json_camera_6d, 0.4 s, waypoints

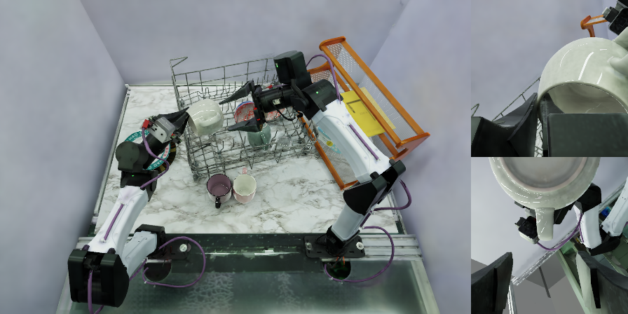R -17 -109 672, -93 20 30, 31 88 37, 66. L -135 -130 733, 65 -76 3, 76 65 1, 6. Camera 948, 1 -49 -87
{"right": {"position": [-0.017, -0.109, 0.672], "rotation": [0.193, -0.435, 0.880, 0.310, 0.878, 0.365], "gripper": 0.066}, "left": {"position": [-0.135, -0.130, 0.733], "rotation": [0.025, -0.018, -1.000, 0.756, 0.654, 0.007], "gripper": 0.006}}

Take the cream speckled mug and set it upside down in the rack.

{"right": {"position": [-0.018, -0.110, 0.675], "rotation": [0.200, -0.431, 0.880, 0.314, 0.879, 0.359], "gripper": 0.066}, "left": {"position": [-0.134, -0.129, 0.735], "rotation": [0.028, -0.027, -0.999, 0.755, 0.655, 0.004], "gripper": 0.000}}
